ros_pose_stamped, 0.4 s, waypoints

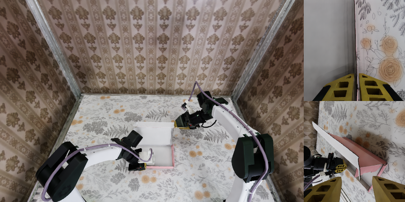R 371 -117 175, 1 73 -68, 31 -65 -69, 39. L 220 55 27, -5 -49 -87, -100 0 6, 1. Camera -81 7 856, 67 2 -74, 3 -100 0
right_pose: {position: {x: 0.3706, y: -0.1168, z: 0.1751}, orientation: {x: -0.906, y: -0.139, z: -0.068, w: 0.393}}
right_gripper: {position: 0.0391}
left_pose: {position: {x: 0.2197, y: 0.0549, z: 0.0271}, orientation: {x: 0.688, y: -0.678, z: 0.159, w: 0.201}}
left_gripper: {position: 0.0013}

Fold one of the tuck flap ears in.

right_pose: {position: {x: 0.3813, y: -0.1164, z: 0.1706}, orientation: {x: -0.904, y: -0.142, z: -0.086, w: 0.393}}
right_gripper: {position: 0.0396}
left_pose: {position: {x: 0.2196, y: 0.0549, z: 0.0272}, orientation: {x: 0.689, y: -0.678, z: 0.159, w: 0.202}}
left_gripper: {position: 0.0000}
